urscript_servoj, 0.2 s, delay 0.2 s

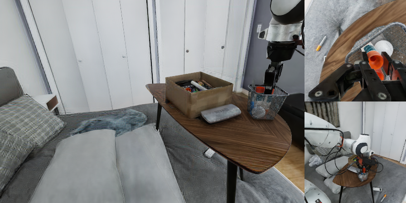R joints 1 -21 -12 -142 -6 123 -33, 421 -92 102, -1 0 -100, -45 89 0, 28. Camera 34 463 335, 87 -25 -42, -31 -95 -6
servoj([0.0104, -0.3701, -0.2136, -2.4725, -0.0971, 2.1405, -0.5712])
rq_move(175)

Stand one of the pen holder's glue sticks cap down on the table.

servoj([0.0115, -0.4581, -0.1861, -2.3110, -0.0911, 1.8903, -0.5618])
rq_move(254)
